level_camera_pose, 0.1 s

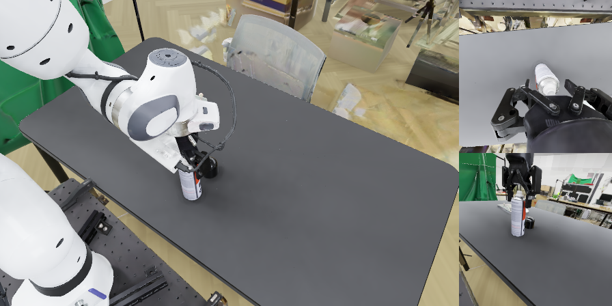R -111 706 530, 0 100 0, -76 0 65, 88. Camera 828, 0 77 63, 100 0 0
R472677383500600500424500565088

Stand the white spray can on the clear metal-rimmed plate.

R472677383501600500424500565088
